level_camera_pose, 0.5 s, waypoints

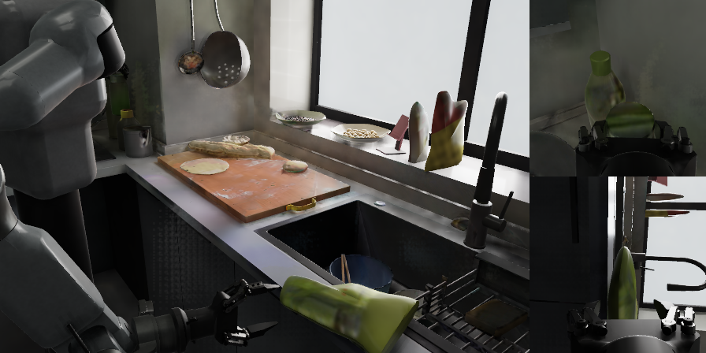R 17 514 680, 90 7 43, 4 -100 8, 77. L -627 272 1903, -10 61 79, 99 0 13, 65. Camera 553, 0 35 94, 100 0 0
R504629420590507543504400508077 L343568726490561579599500513065

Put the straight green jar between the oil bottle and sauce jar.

R504629420590506543503400508077 L343588726489560579599501513023
